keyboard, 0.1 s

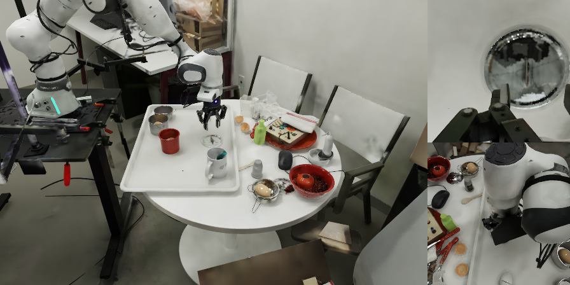R -8 747 1153, -1 100 0, 91 1 41, 51. Camera 828, 0 59 81, 100 0 0

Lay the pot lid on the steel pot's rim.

> s1 x1
